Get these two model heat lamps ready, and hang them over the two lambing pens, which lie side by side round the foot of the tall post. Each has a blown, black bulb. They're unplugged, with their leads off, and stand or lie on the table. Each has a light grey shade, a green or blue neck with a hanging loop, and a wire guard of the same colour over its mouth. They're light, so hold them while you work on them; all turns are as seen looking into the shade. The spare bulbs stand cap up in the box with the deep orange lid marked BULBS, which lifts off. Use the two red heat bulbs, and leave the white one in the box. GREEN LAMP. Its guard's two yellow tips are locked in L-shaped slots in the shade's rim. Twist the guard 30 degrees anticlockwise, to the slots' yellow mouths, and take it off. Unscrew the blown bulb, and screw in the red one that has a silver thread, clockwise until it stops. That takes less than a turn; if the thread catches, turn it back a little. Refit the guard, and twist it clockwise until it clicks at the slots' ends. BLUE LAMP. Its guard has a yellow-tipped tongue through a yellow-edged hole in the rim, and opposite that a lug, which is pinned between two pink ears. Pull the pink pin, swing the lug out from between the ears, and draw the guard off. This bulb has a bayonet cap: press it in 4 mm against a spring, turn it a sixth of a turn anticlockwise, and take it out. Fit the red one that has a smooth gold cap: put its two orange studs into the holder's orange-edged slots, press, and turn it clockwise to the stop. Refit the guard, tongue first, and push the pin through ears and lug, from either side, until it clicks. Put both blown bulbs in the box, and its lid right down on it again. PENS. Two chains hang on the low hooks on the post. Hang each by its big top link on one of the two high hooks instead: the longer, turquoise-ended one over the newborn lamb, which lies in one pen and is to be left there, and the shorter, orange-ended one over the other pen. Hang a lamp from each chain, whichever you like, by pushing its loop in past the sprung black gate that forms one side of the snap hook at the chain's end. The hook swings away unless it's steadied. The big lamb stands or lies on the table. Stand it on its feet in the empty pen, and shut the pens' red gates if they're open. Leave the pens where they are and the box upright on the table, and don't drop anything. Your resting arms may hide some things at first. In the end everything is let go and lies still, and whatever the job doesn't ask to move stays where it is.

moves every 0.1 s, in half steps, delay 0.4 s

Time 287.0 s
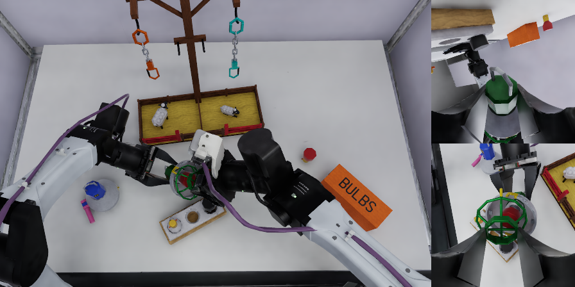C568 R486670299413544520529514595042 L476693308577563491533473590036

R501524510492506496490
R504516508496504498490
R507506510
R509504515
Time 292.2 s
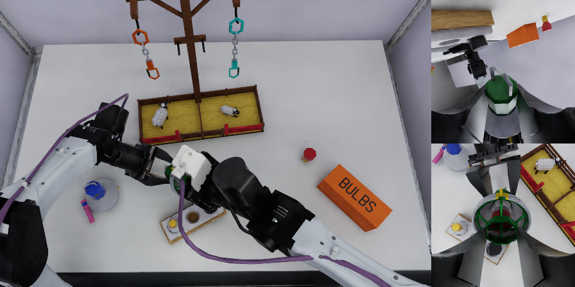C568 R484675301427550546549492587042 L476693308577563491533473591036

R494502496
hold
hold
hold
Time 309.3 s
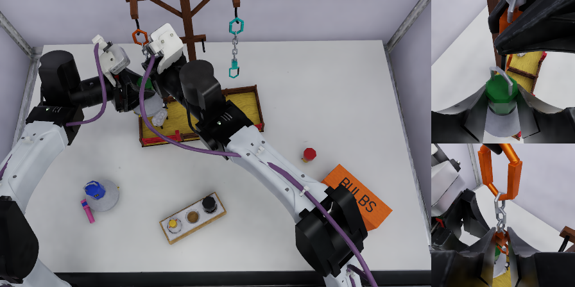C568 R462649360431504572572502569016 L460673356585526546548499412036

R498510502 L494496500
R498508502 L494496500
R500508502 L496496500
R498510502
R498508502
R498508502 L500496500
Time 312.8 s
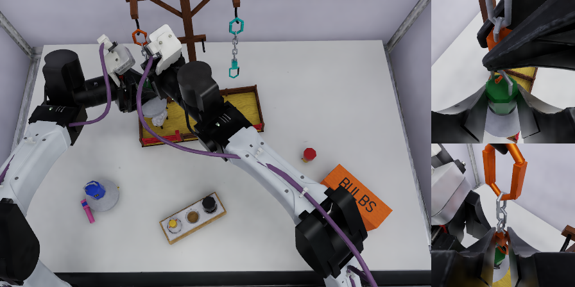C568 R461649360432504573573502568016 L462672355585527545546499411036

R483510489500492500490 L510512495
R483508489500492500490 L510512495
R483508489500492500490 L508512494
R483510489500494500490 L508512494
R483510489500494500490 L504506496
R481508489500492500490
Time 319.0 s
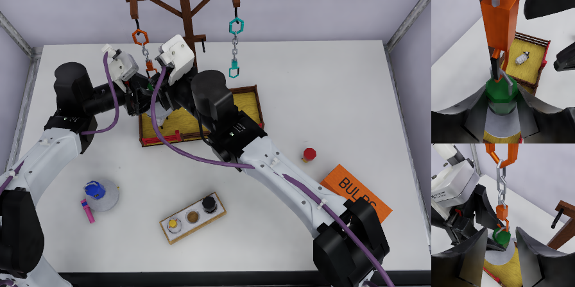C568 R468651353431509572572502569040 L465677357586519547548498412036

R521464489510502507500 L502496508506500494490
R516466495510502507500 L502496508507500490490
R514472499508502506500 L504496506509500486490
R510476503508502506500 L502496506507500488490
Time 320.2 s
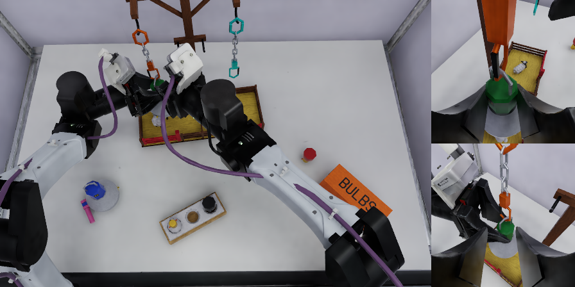C568 R471651349430509571572503570040 L467677358588508546546497411036

R500508502
R500508502
R500508502
R500508500
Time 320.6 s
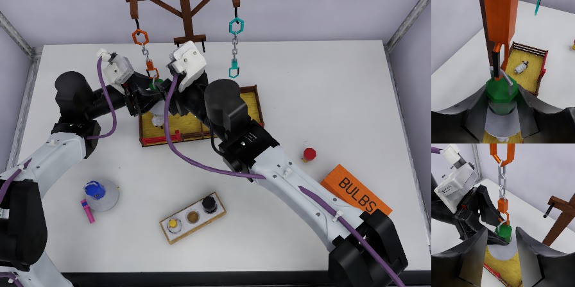C568 R472647349430505572572502570040 L466677358588508547547498412036

R500508500
R500508502
R500508502
R500506502
R500506500
R500506500
R500506500
R498506500
R498506500
R500506500
R498506500
R498506500
R498506500 L500498500502500500535
R498506500 L500498500502500500535
R500506500 L500500500500500500533
R500504500
R500504500 L500504498
L500506498
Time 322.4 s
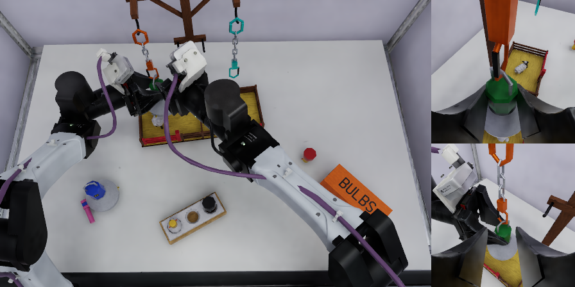C568 R472648349431505572572502569040 L466677358588508547547498412052

L500504498
R506504472510490472500 L467502478
R513504443519478445500 L436502460
R523500417530468422500 L407496441496498504500
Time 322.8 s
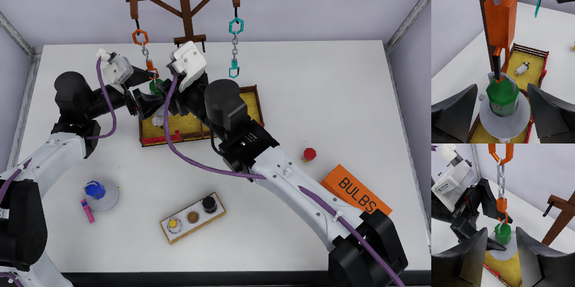C568 R472648349431505572572502569040 L466676358588507547547499412070

R527480399539458414500 L398478424500500506500
R528468389545446412493 L413454401501502518500
R528478391545442412493 L428450382496502530500
R532492396545436412493 L435466364488504535500
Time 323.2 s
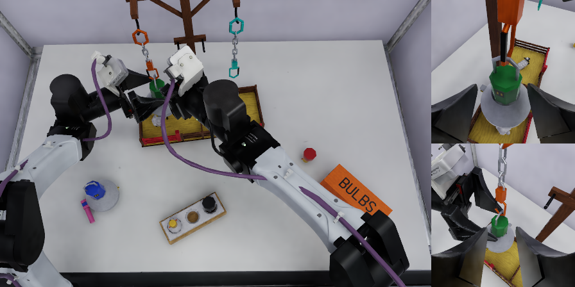C568 R474652348431514571570492571040 L460679357587509549549496413070

R530494395545432414500 L436490354480508537500
R530484393546424420495 L432524350472510529500
R530472391548418426500 L432542350469514522500
R530466389548412434500 L436544346473516511500
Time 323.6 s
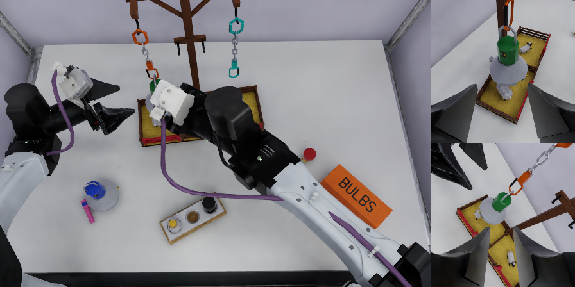C568 R478651333426532559543456578033 L445670346583515553554502416070

R530468387545408438500 L442536345480518503500
R530474383543402444500 L452534347488520493500
R530480381541400448500 L460536352495520486500
R521484407528422465500 L486544387501518482500
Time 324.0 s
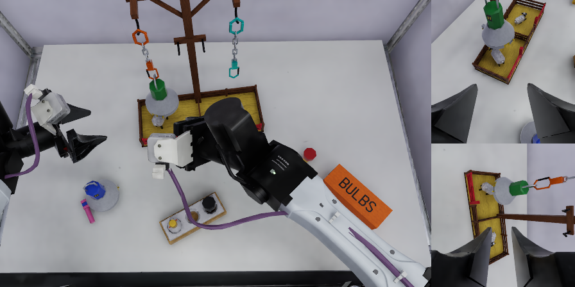C568 R483653319427553543496434575028 L431670327578533553554504416070

R510482434517446481500 L506552422503516480500
R498480458508468492500 L527536451505514480500
R494478472506478500500 L530514470503510482500
R491476477504484504500 L525494485503506484500
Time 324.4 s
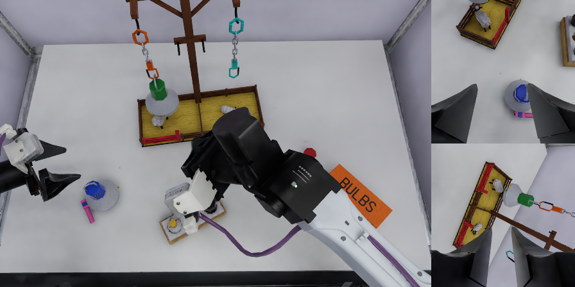C568 R489652306431568525450430551028 L417678308578540549553501415070

R491476479502486504500 L521488489501502482500
R491476483502490504500 L521488489499500482500
R493480488502494504500 L521488489497500482500
R496494492 L519490491497500484500
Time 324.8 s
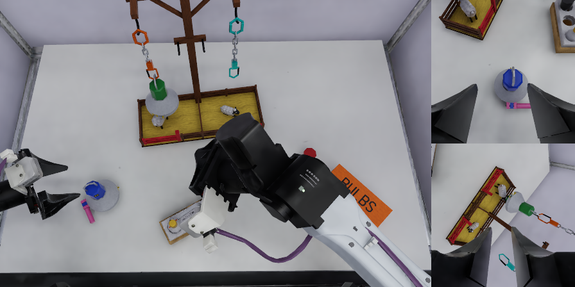C568 R491653301433572518438432540028 L416685302581538544547502412070

L512494493497500488500
L508496496498500492500
R502504500 L504500498
R502506502
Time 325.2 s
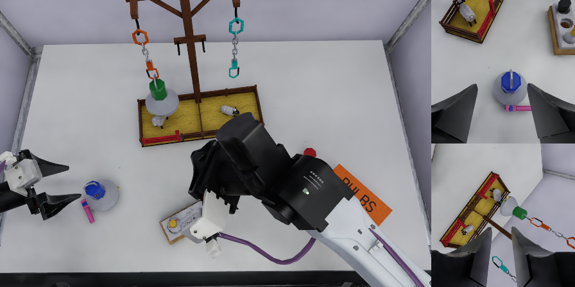C568 R489650299431571516437431536028 L417684301582536544547501412070

R502506502
R502506502
R502506502
R502506502
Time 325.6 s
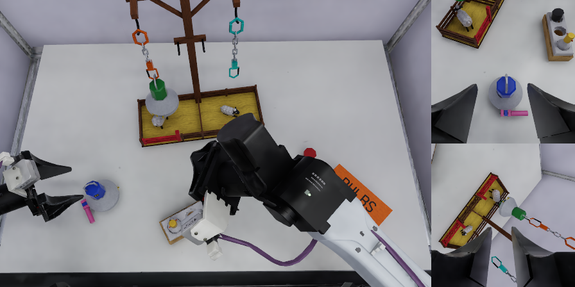C568 R489649299430570516438430535028 L419683301584532544547498412070

R502506502
R502506502
hold
hold
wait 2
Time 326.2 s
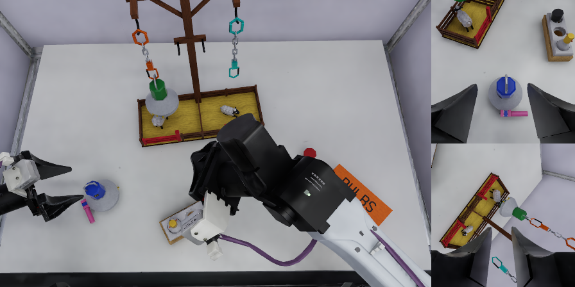C568 R490650299431570515437431535028 L419683301584532544547498412070

hold
L512520505502500496500
L524536507507502490500
L534550510509502484500
L537546518513500483500
L529540526517500483500
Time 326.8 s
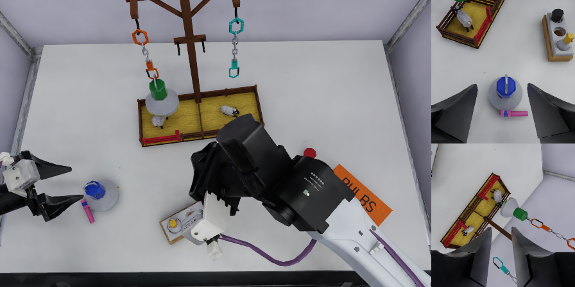C568 R490650298431571515437431536028 L419683301584532544547498412070

L521534527517498485500
L508512528519500491500
L503512524517500491500
L501510520512500493500
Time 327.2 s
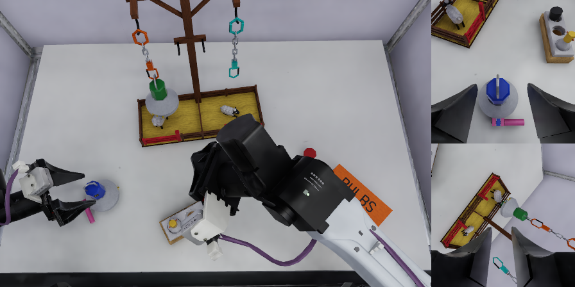C568 R490650298431571515437431536028 L424693299586527543546494412070

L501516512510500493500
L502508508508500494500
L499504510508500494500
L502504508506502494500
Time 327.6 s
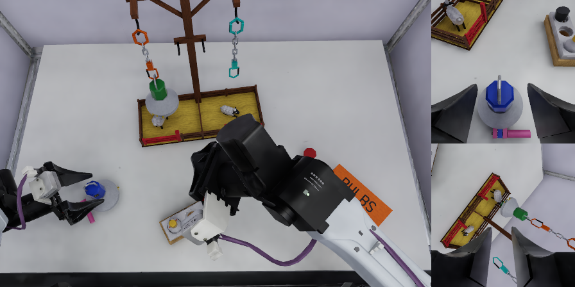C568 R490650299431571515437431536028 L426698302586521546547497412070

L504508506504502494500
L504510504504502494500
L504510504506502496500
L504504504508502496500
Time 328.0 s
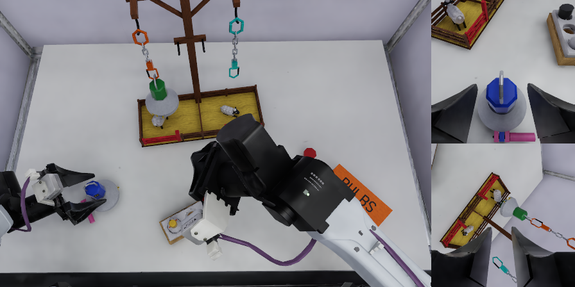C568 R490650299431571516437431536028 L426701302587519546547498412070

L502498504506502496500
L502492504506502496500
L502490504506500496500
L502490504506500496500
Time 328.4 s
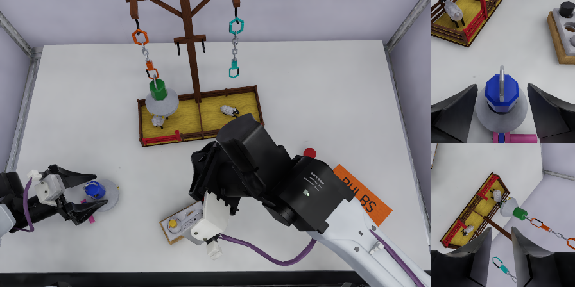C568 R490650299431571516437431536028 L426704302587518546547497412070

L502490504506500498500
L502488504
L500490502
L502492500
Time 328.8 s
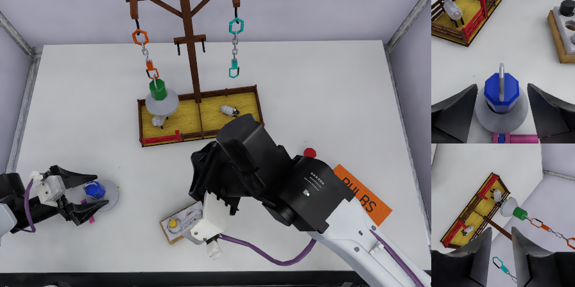C568 R490650299431571516437431536028 L426705302587517546547497412070

L502494500
hold
hold
hold
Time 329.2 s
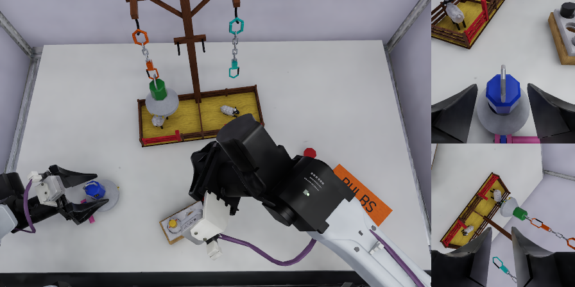C568 R490650299431571516437431536028 L426704303587516546547498412070

hold
hold
L500502498498500500460
L500502500500500500460
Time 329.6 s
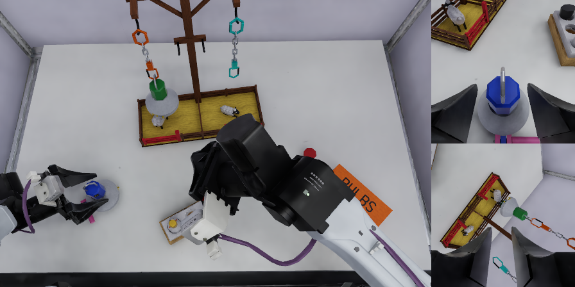C568 R490650299431571516437431536028 L426704303587515547547499412070

L500502500500500500460
L498502500500500500465
L500502500500500500465
L500502500500500500465
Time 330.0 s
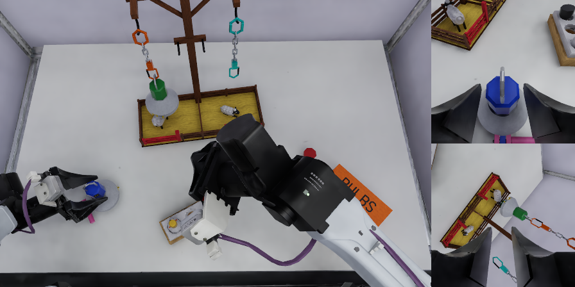C568 R490650299431571516437431536028 L426704303587515547547498412047

hold
hold
hold
hold
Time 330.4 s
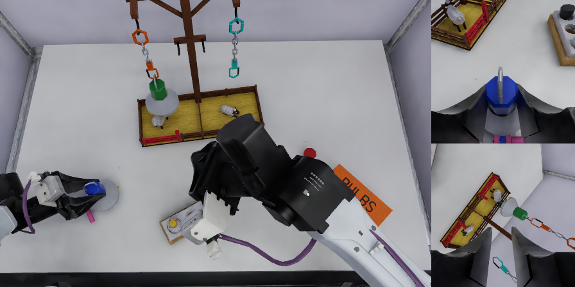C568 R490650299431571516437431536028 L426704303587515547547499412036

L504454498494502500490
L506406498490502497490
L520404499460504490490
L532420500435504484490
L545466490403504477490
L547498483383500474490
L543508486375496477490
L543508488375494483490
